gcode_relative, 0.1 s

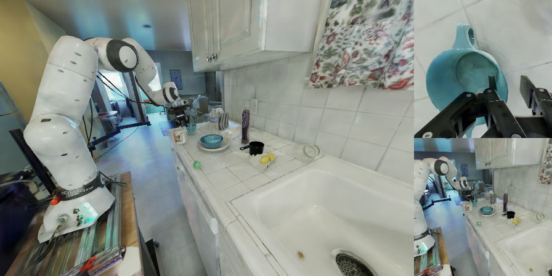R 576 362 270, 20 -10 -98, -87 45 -22, 34. Camera 214 -600 585, 46 80 -38, 85 -52 -7

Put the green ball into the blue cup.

G91 G1 X-0.1 Y0.4 Z0.6 A0.0 B0.0 C0.0 S34.3
